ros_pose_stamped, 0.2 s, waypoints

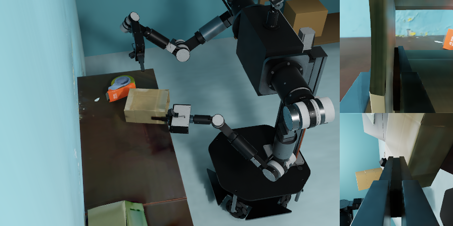R 619 -152 194, 0 91 -42, 0 -42 -91, 0. L 603 75 81, 95 -31 -5, -31 -95 6, 2. Base. Camera 815 1531 1516, -14 -71 -69, -98 19 0
right_pose: {position: {x: 0.6189, y: -0.1519, z: 0.1939}, orientation: {x: -0.842, y: 0.000, z: -0.002, w: 0.539}}
right_gripper: {position: 0.0000}
left_pose: {position: {x: 0.6028, y: 0.0746, z: 0.0808}, orientation: {x: 0.720, y: -0.091, z: 0.676, w: 0.129}}
left_gripper: {position: 0.0023}
base: {forward: 0.0000, left: 0.0000, turn_left: 0.000}

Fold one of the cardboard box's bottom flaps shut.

right_pose: {position: {x: 0.6271, y: -0.1479, z: 0.2069}, orientation: {x: -0.827, y: 0.001, z: -0.003, w: 0.563}}
left_pose: {position: {x: 0.6103, y: 0.0847, z: 0.0981}, orientation: {x: 0.750, y: -0.080, z: 0.626, w: 0.198}}
left_gripper: {position: 0.0000}
